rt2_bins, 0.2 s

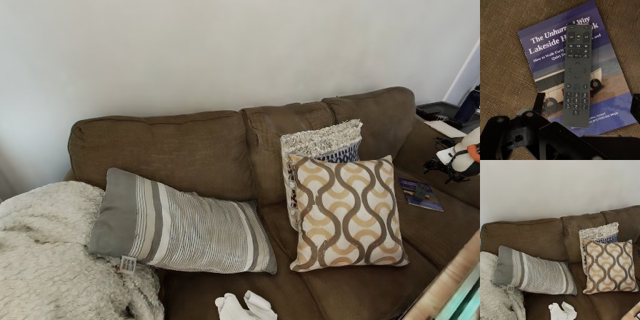R 351 -621 312, 21 -30 -93, -94 -32 -11, 87. Camera 144 674 947, 69 -45 -57, -51 -86 5

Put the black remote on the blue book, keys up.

0 128 128 128 128 128 128 1
